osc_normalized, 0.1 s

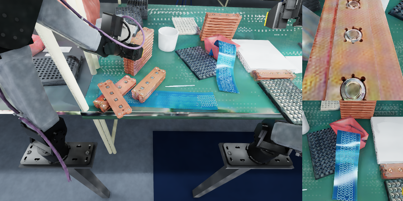R 274 -356 324, 84 -2 -54, -2 -100 0, 93. L 434 109 120, 76 -38 -52, -44 -90 0, 60. Camera -178 43 498, 64 -3 -77, -1 -100 3

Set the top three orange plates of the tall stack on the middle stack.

[0.000, 0.000, 0.000, 0.000, 0.000, 0.000, -1.00, -0.011, 0.005, 0.040, 0.004, 0.005, 0.000, 0.58]
